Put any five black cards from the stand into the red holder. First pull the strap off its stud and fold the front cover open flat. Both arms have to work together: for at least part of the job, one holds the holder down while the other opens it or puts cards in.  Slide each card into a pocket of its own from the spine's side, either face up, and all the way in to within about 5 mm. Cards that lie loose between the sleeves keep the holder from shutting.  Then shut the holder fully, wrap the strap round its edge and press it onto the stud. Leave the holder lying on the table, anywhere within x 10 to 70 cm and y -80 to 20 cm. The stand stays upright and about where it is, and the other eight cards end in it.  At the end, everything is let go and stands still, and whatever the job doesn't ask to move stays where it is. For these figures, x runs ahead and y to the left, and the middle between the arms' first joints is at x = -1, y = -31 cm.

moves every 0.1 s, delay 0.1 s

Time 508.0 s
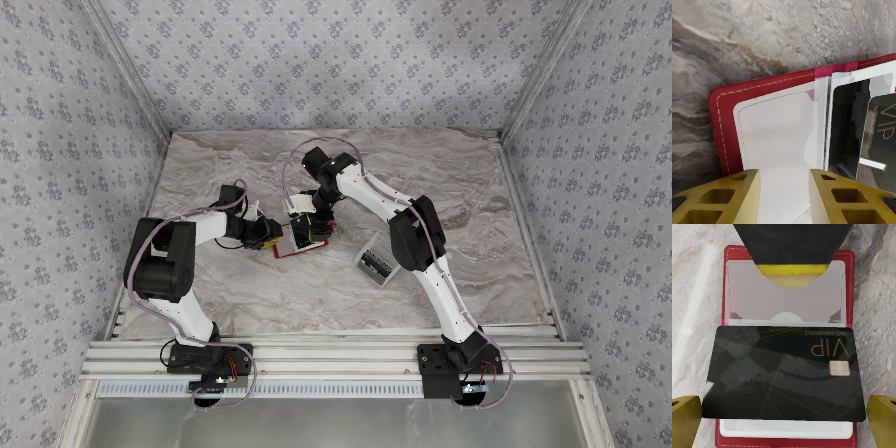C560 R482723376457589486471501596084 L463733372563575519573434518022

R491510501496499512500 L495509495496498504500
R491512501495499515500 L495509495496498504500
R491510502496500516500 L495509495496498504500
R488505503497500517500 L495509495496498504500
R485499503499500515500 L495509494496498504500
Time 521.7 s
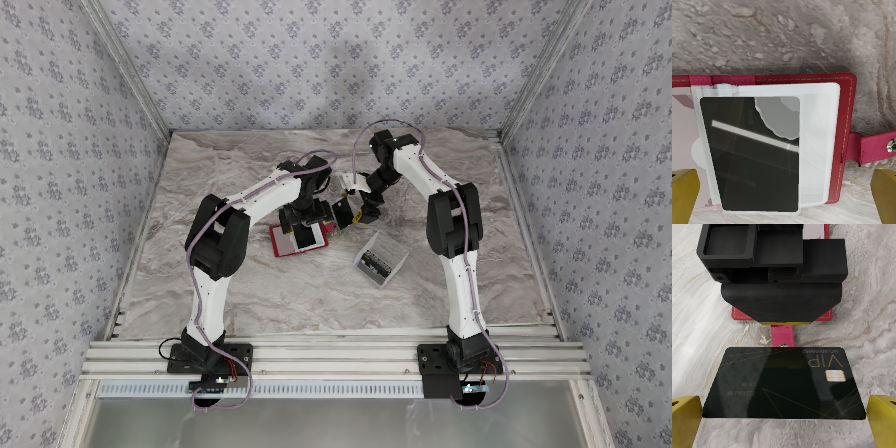C560 R511716386437575480469500595084 L483727378504600505596494528086

L496524493494499505500
L496523493494499504500
L496523493494499504500
L496519494495499504500
L497512495497500503500
L498505496
L498502497
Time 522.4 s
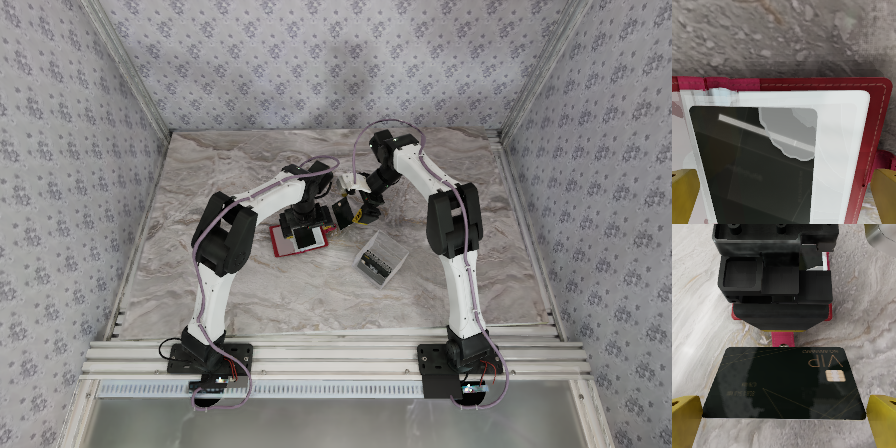C560 R511716386437575480469500595084 L483733377501600501596499528086

L498502497
L498502498
L498501498
hold
hold
hold
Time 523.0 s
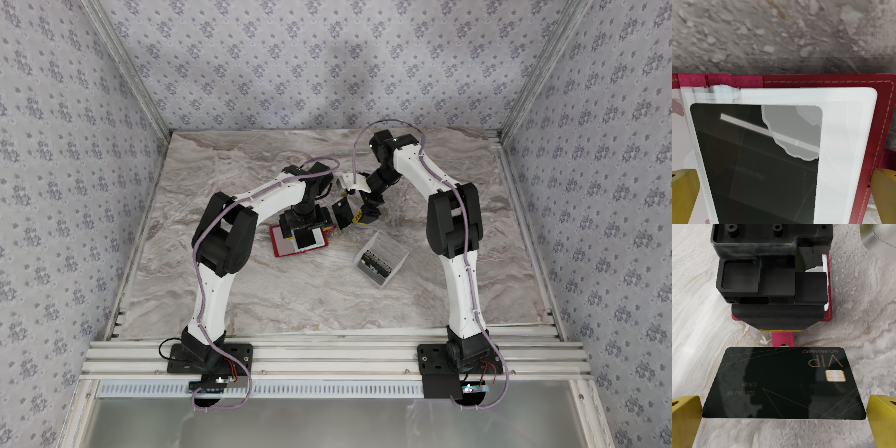C560 R511716386437575480469500595084 L482733376500600500596500528086

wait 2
L500499500500500500496
L501499500
L502498501500500500495
L503498501500500500495
L504498501500500500495
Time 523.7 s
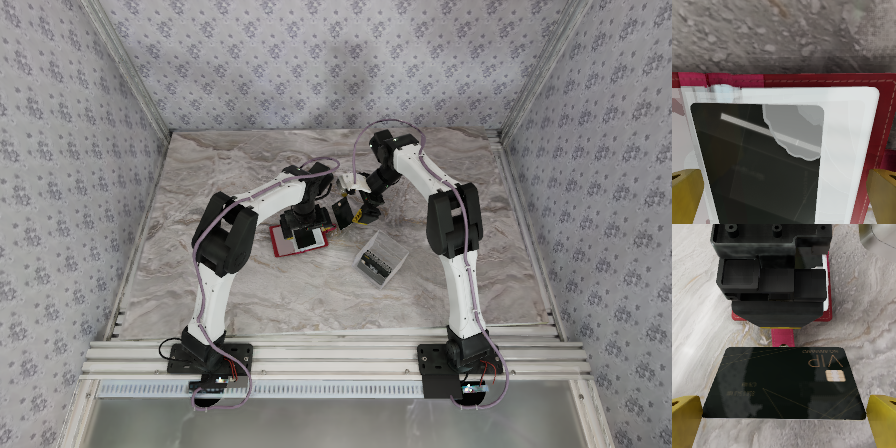C560 R511716386437575480469500595084 L482733376500600500596500528079

L505497502500500499495
L506497503501500499495
L507498504501500499495
L508498505501500499495
L509498505501500499495
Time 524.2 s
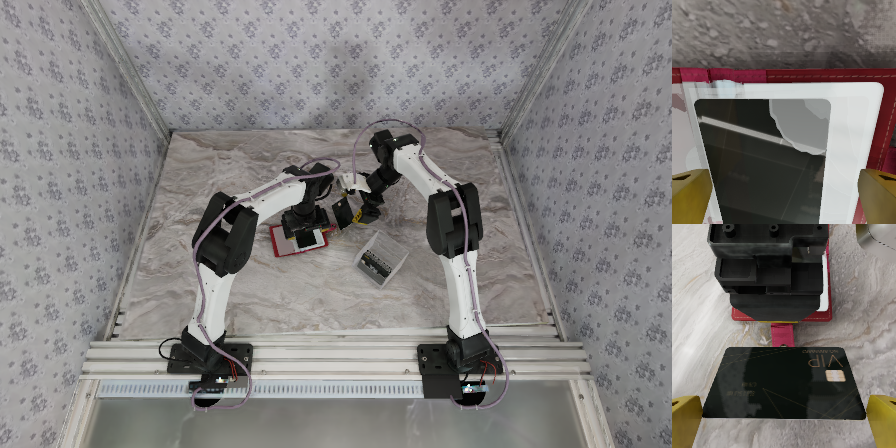C560 R511716386437575480469500595084 L482733375500600500596500528071

L509498505501500499495
L508499505501499499495
L507498505501499499495
L506498505
L506498505
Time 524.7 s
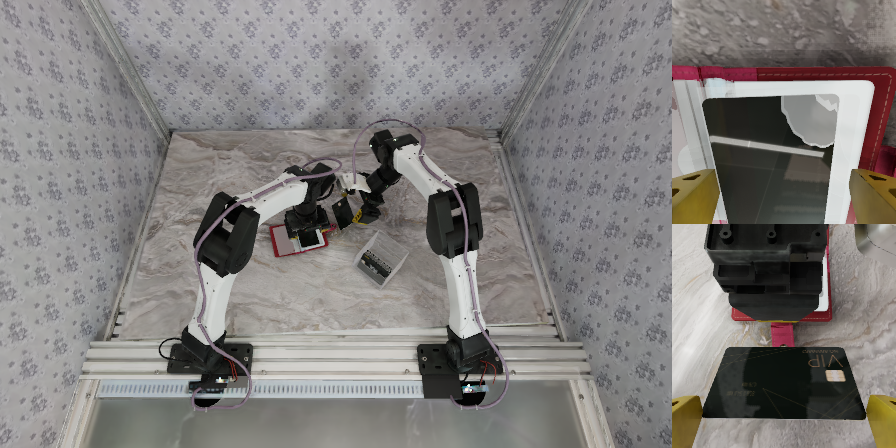C560 R511716386437575480469500595084 L483733376500600500596500528063

L506499505
L505499504
L503498503
L502498502
L502498502
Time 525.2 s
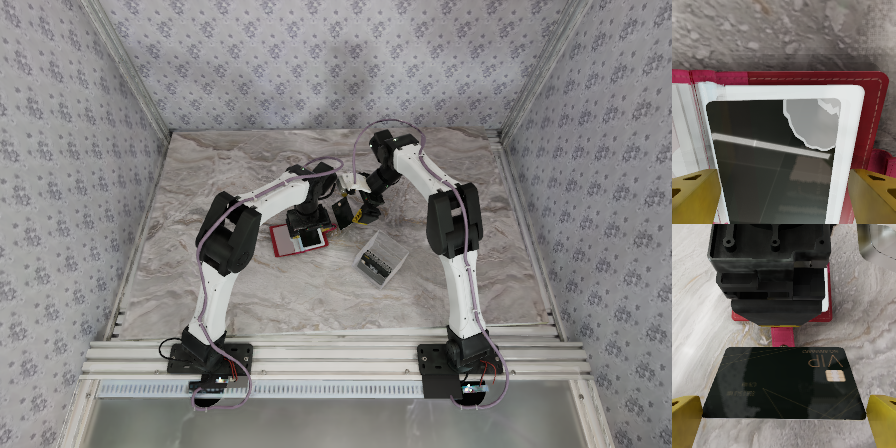C560 R511716386437575480469500595084 L484733376500600500596500529063

L502499501
hold
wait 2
L501500500500501499495
L502501501500501499495
L502501501
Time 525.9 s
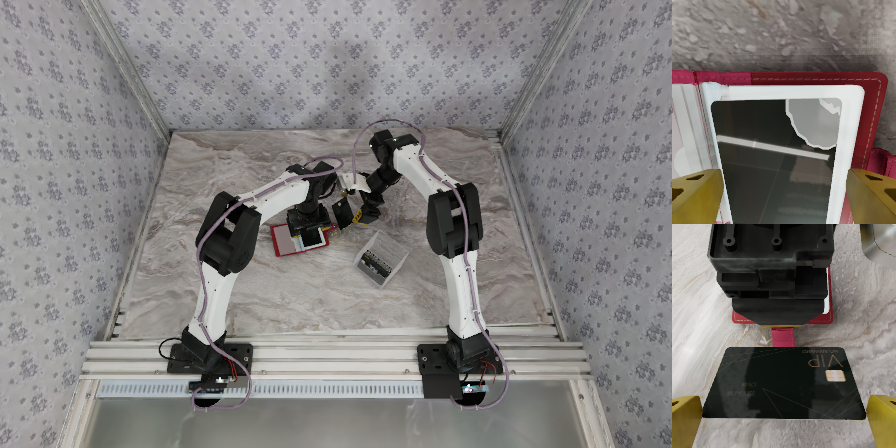C560 R511716386437575480469500595084 L485733377500600500596500529058

L503501501
L503501501
L503501501
L502499500500500499508
L501497500500500499508
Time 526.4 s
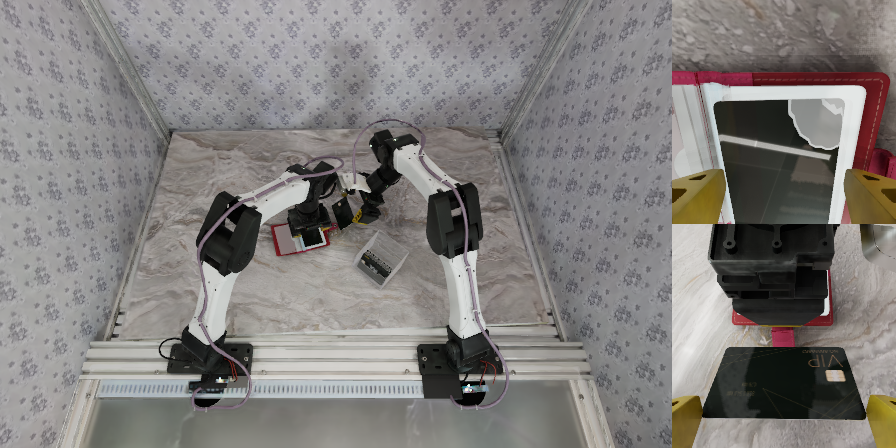C560 R511716386437575480469500595084 L485733377500600501596500529061

L499491499500500499505
L497484499
L484479494501500494495
L471475490503500489495
L462471486504501485495
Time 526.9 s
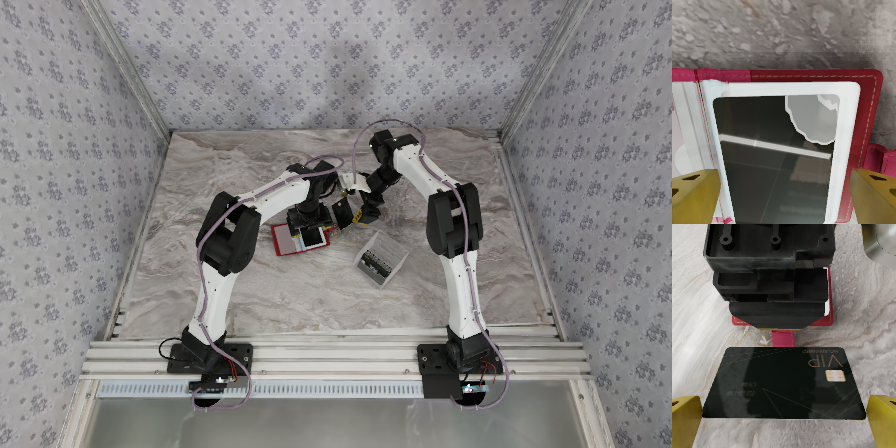C560 R511716386437575480469500595084 L484732376501600499596499529063

L465469493509501479495
L476474498512503475495
L483483497512504473495
L488487498513505472495
L490490501514505471495
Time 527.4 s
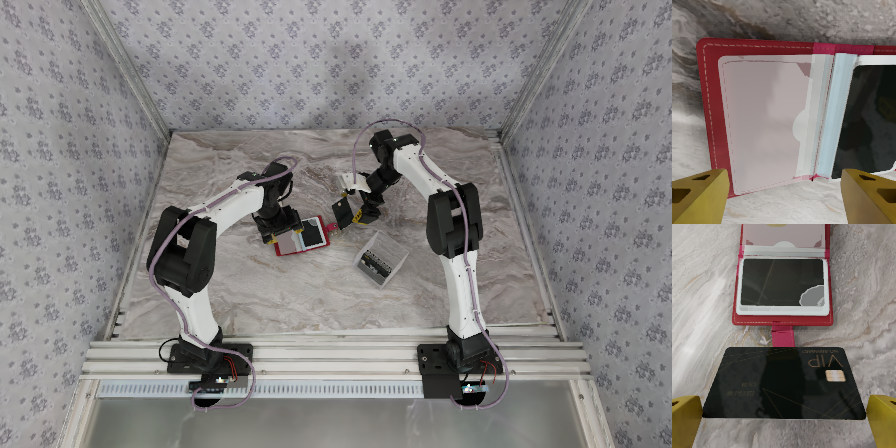C560 R511716386437575480469500595084 L468726370521598503592479533054

L492489502515505471495
L499488505514506477495
L501488506515506479495
L503489506515506480495
L499491503514505481495
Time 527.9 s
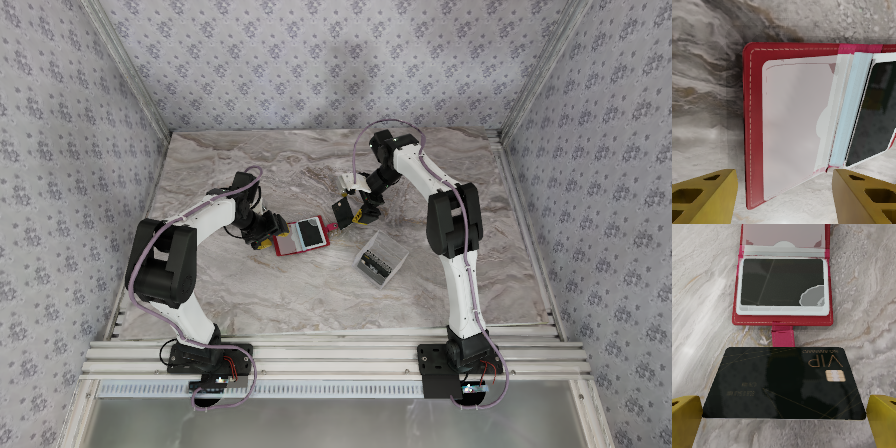C560 R511716386437575480469500595084 L462728368547588510582452531044

L499489504513504484495
L502490505512504488495
L505491505511504491495
L504494504510504494495
L502496503508503495495
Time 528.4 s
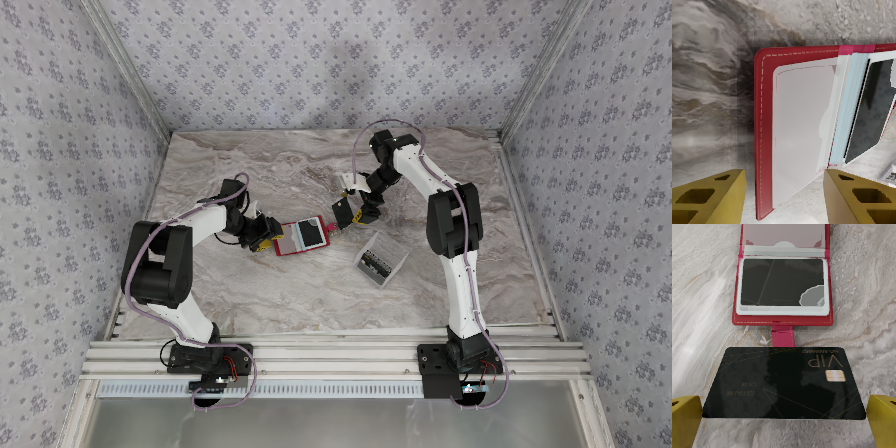C560 R511716386437575480469500595084 L462729368555582513577443528036

L501495502507502496495
L501495501507502496495
L501495500506502496495
L501495500506502496495
L501494500506502496495
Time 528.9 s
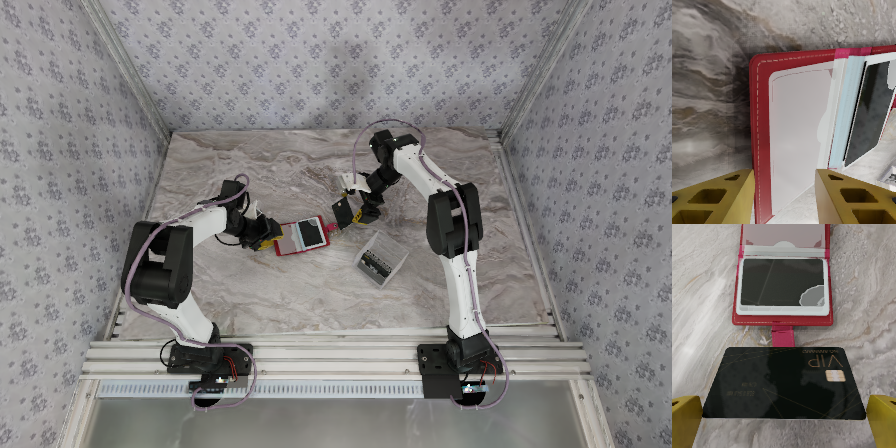C560 R511716386437575480469500595084 L462730369556582514577442527028

L501494500506502496500
L500493500505502497500
L501491503505502498500
L501493503504501498500
L501497501
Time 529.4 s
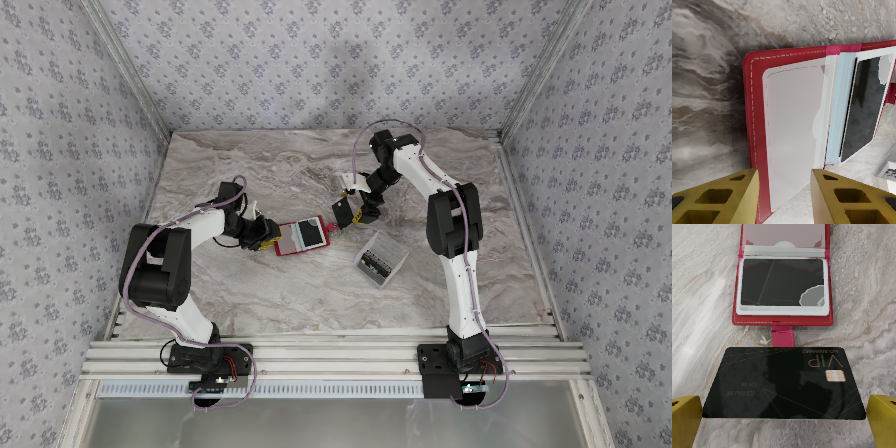C560 R511716386437575480469500595084 L462728369559579517576438522024

hold
hold
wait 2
R486498493499501501500 L500503501500500499500
R473497487498501502500 L501505503500500497500
R471497487498502502500 L501505503500500497500
